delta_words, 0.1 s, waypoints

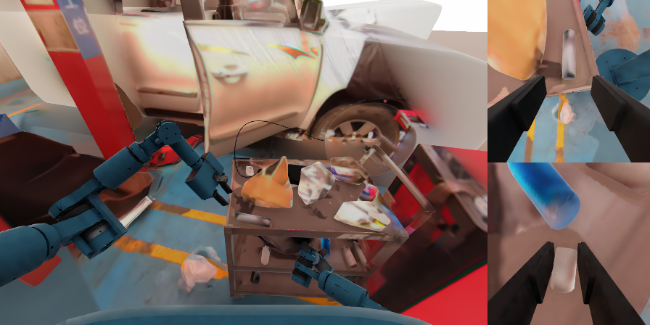R 366 949 435, 46 83 33, 59 0 -81, 24. L -59 545 472, 55 83 -12, -22 0 -98, 50. Base. Camera 1398, 0 63 77, 100 -1 0

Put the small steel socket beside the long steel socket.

R left 7 up 10 away 1 tipleft 1 close 24 L right 0 cw 1 close 1 B500500500
